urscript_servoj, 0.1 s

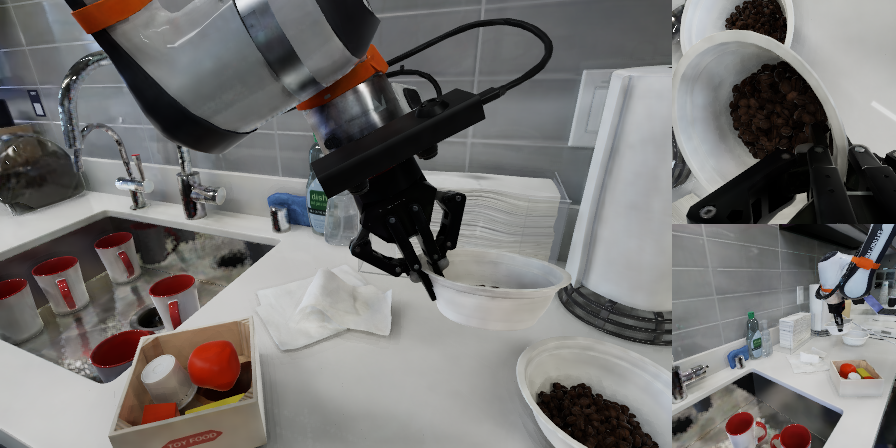R joints -22 0 -6 -146 -53 150 -17, 407 -271 126, 1 -46 -89, -55 74 -39, 8. Camera 63 -337 358, 80 43 -42, 45 -89 -5
servoj([-0.3846, -0.0007, -0.1087, -2.5535, -0.9225, 2.6154, -0.2954])
rq_move(232)

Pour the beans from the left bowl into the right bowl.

servoj([-0.4154, -0.0595, -0.1457, -2.5785, -0.9189, 2.5224, -0.6105])
rq_move(234)
